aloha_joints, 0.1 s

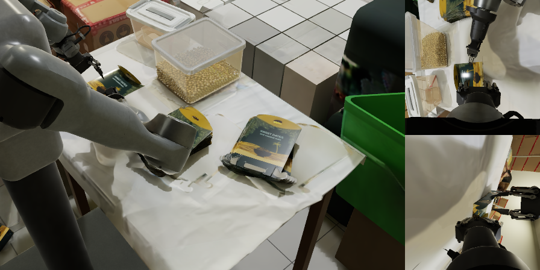R joints -19 78 -74 79 -58 -24 -14, 399 276 8, 49 71 -50, -8 61 79, 0. L joints 6 -11 69 -116 3 36 24, 354 340 47, 37 -2 -93, -93 3 -37, 58. Camera -142 -837 1033, 45 54 -71, 77 -64 0
[0.106, -0.183, 1.210, -2.023, 0.054, 0.636, 0.420, 0.65, -0.332, 1.368, -1.284, 1.376, -1.018, -0.426, -0.245, 0.00]

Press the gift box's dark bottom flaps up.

[0.100, -0.189, 1.207, -2.016, 0.053, 0.635, 0.427, 0.64, -0.338, 1.363, -1.295, 1.366, -1.008, -0.411, -0.261, 0.00]
